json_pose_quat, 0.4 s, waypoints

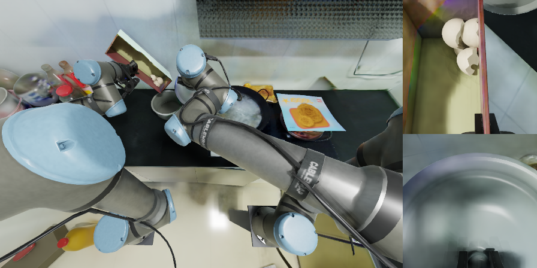R 576 48 296, 58 2 -81, -13 -98 -12, 22. L 693 359 274, 76 -8 -65, -41 72 -56, 6. Camera 79 7 773, 46 1 -89, 1 -100 0
{"right": {"position": [0.576, 0.048, 0.296], "rotation": [0.035, -0.948, 0.080, -0.305], "gripper": 0.022}, "left": {"position": [0.693, 0.359, 0.274], "rotation": [0.375, -0.325, 0.847, -0.189], "gripper": 0.006}}

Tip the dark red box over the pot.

{"right": {"rotation": [0.036, -0.948, 0.081, -0.304], "gripper": 0.000}, "left": {"position": [0.694, 0.358, 0.266], "rotation": [0.406, -0.303, 0.841, -0.189], "gripper": 0.000}}
